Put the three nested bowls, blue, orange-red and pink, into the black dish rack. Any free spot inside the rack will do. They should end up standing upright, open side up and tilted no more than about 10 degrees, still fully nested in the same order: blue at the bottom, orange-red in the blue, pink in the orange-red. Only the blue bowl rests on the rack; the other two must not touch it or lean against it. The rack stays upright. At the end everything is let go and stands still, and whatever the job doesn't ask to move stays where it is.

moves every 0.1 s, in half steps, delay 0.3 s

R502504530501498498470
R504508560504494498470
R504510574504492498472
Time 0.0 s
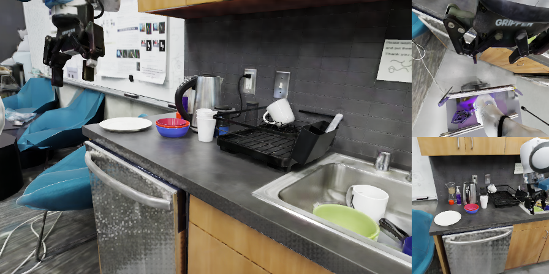C516 R436516387503594467412519544089e405437295

R504510589505490496482
R504510599503488495491
R506508604504488493500
R508508608504486493500
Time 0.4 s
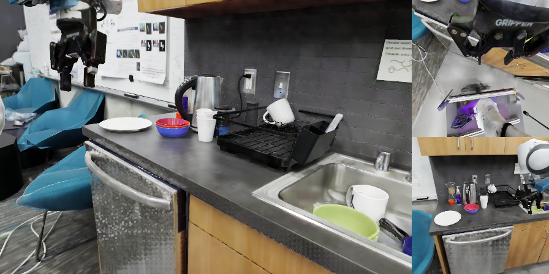C516 R437517393504595469411518543063e406435299

R509508609506486492500
R509508609507486493500
R509510609507486493500
R509510609507484493500
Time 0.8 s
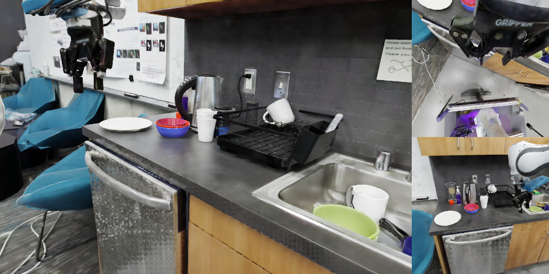C516 R437520407508596473409518538058e409433309

R509510609508484491500
R508510611508482491500
R508510611508482491500
R508510611508482491500
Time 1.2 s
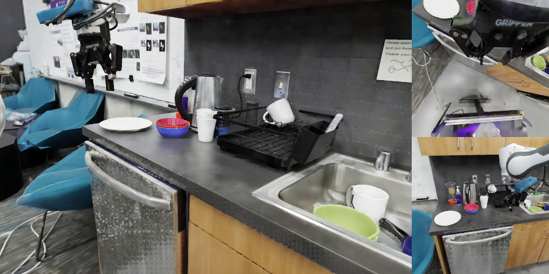C516 R438522422512597479407519533058e412431319

R510512612508482491500
R510512612510482492500
R510514612510482492500
R508514611510482492500
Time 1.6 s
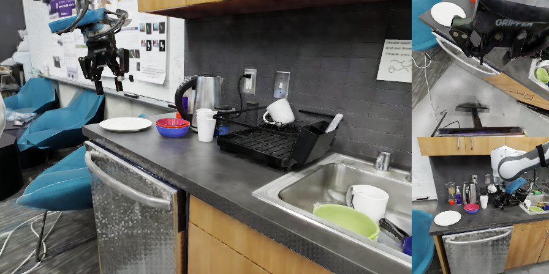C516 R439524436518597485406521526058e416431329

R508514611510480492500
R508514611510480492500
R508514611510480492500
R509514614509480494500
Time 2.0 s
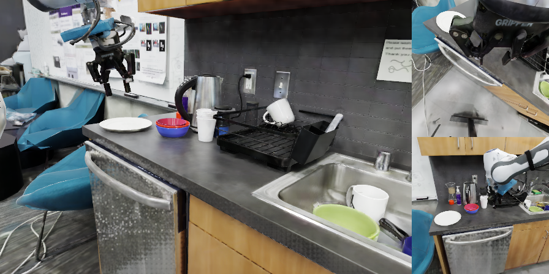C516 R440527451522597492405523520058e419433339

R509516614509480494500
R509516614509480494500
R511518615510480492500
R509518614510480492500
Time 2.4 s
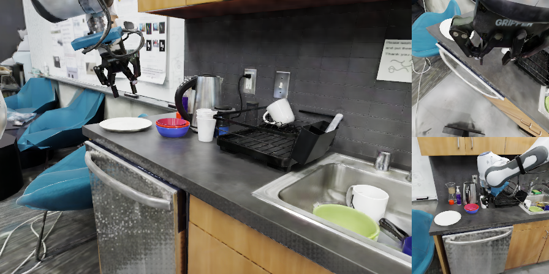C516 R441530465526597500404526513058e422435349

R509520614510480492500
R511520615507480493500
R512520613507480493500
R513522614507482493500
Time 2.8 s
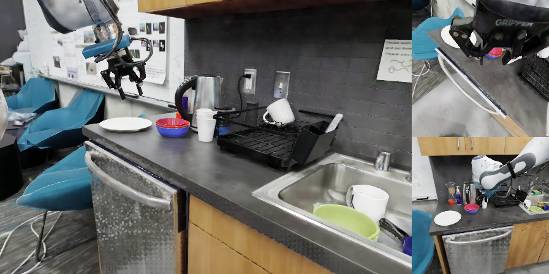C516 R442533480529596507404528507058e424440358

R515524615509482494500
R515526615509482494500
R518528615509484494500
R519530613508484491500
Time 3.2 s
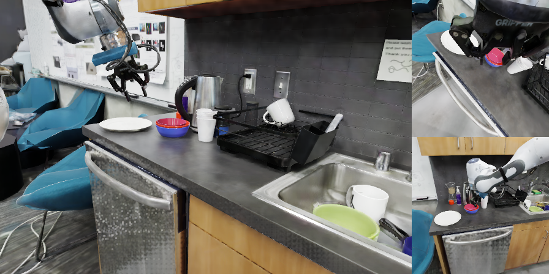C516 R443537494530594513405531500058e427445368

R518530608507486493500
R515522586504488493500
R516524573504490493500
R519522563503492495500
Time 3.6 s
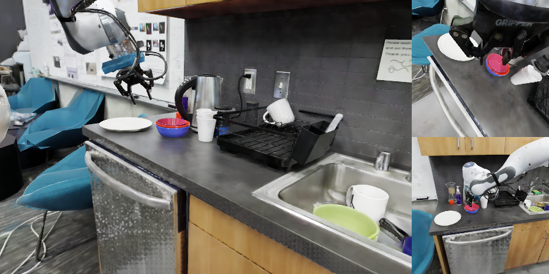C516 R445541507531593519406533496058e429453377

R519520555503494495500
R517518550503494495500
R514514545503494495500
R512510539502494494500
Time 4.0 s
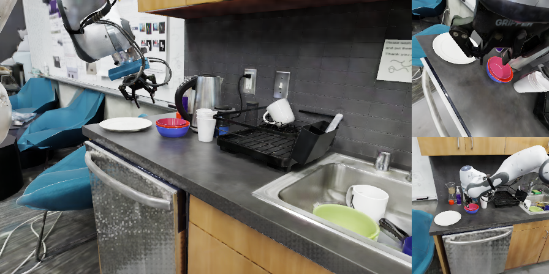C516 R446546516531593521406533493058e430460384

R512508537502494494500
R511506534502494494500
R512506532502496494500
R512506529501496496500
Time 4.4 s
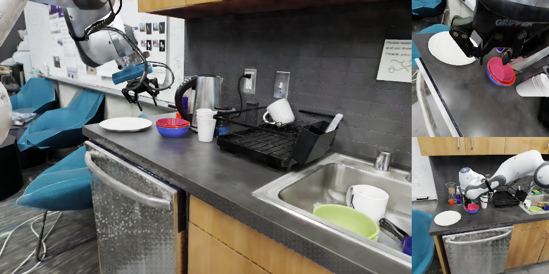C516 R447549520531592522406533493058e430465387

R511502524501496496500
R510500518501496496500
R509496515501496496500
R508494513501496496500
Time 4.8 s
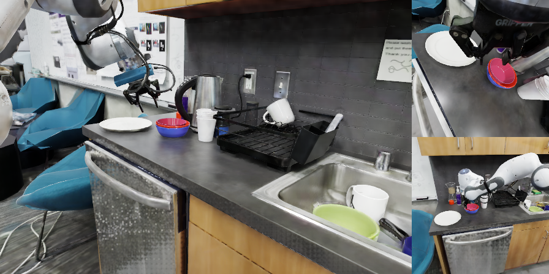C516 R448551522531592523406534493058e430467389

R507494512501496496500
R507494512499496494500
R505496511
R503498507
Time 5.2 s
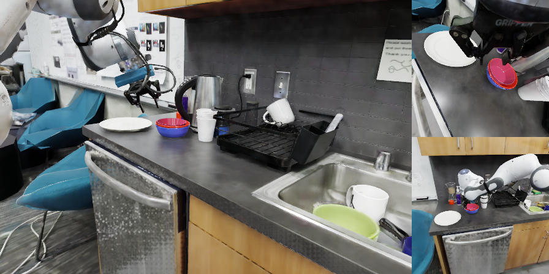C516 R448551523531592523406534493058e430468390

hold
hold
R503500495
R503498495
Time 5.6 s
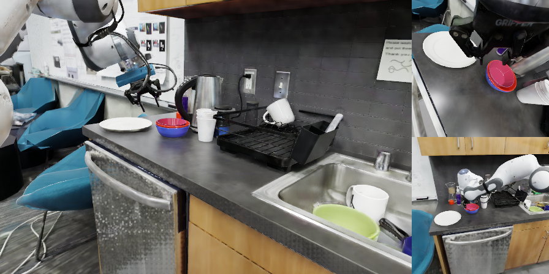C516 R449551525532591524407535491058e430469391

R501498496
hold
hold
hold
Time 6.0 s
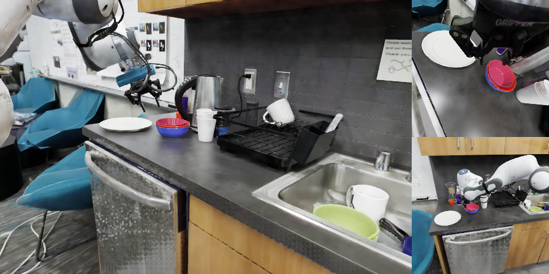C516 R449551525533591524407536491058e430470391

R510528499
R521556502
R527574503
R529586514
R527586525506498502500
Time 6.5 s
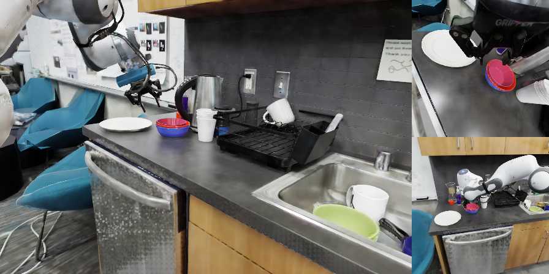C516 R450552524533592523407536491058e430471391

R522572529508498503500
R516560530508500503500
R510536525508500503460
R505516522508500503460
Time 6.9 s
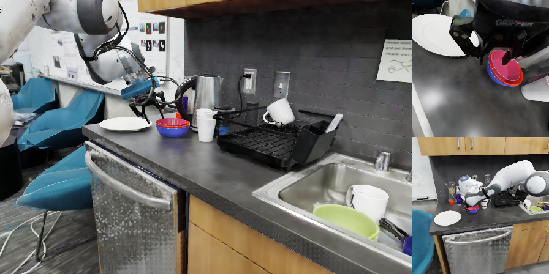C516 R454564524534592521408537490058e431475394

R501504520508500503460
R501498517508500503460
R500498514508500503463
R498502513508500503472
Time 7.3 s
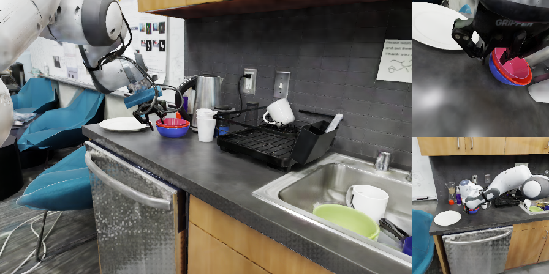C516 R455570526534592521408537490042e432480396

R501504510505500503482
R499508504502502504485
R499508502502502504486
R499508502502502504486
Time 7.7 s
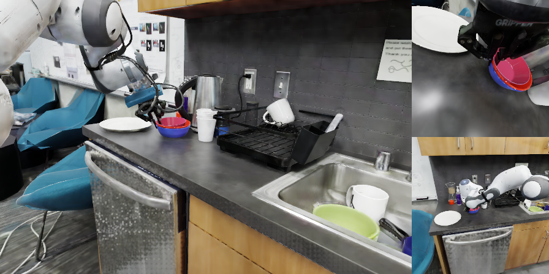C516 R455569527534591523408537490015e432480396

R498506499
R498506499
R498506496
R498506496
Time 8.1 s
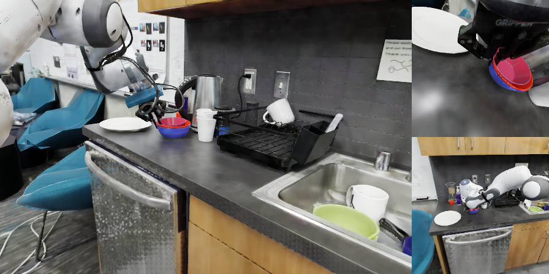C516 R455569528534591524407537490015e432480396

R485490478
R475474462
R464444445
R454416431
R460376433
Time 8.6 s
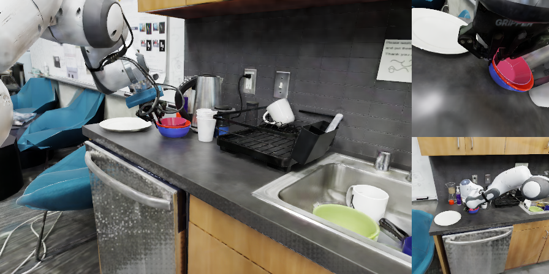C516 R455569528533591525407536491014e432480396

R473344439
R488368446
R499362451494500494490
R501358458492498494490
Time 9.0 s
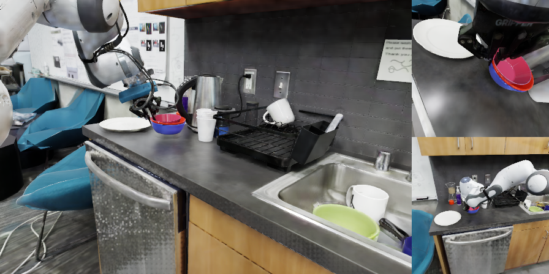C516 R449562524531592526406534492014e431472392

R501388465492496494490
R502416472493496496490
R501448477493496496490
R503468478493494496490
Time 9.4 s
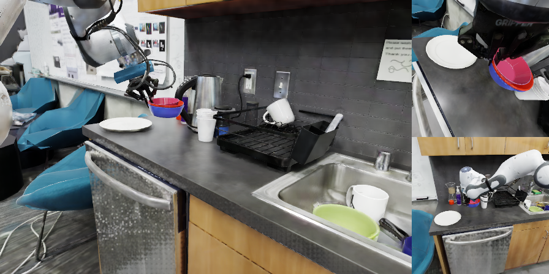C516 R448545521532591526406534494014e430464387

R502472479493494496490
R502472479493494496490
R500472481495496497490
R500476486
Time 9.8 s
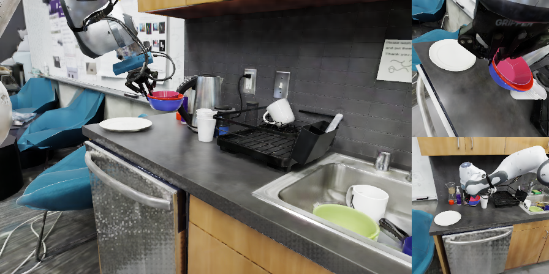C516 R448540520532591526406534494014e430461385

R499484490
R500496493
R499504497
R500506500
